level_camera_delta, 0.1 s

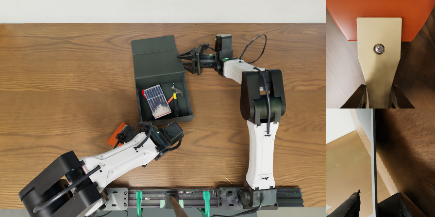R 76 745 473, -93 30 20, 18 88 -45, 37. L -80 751 103, -29 95 13, 55 5 83, 20. Camera 789, 0 94 33, 100 0 0

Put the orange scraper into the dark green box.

R500500500500500500499 L502434503503504495480
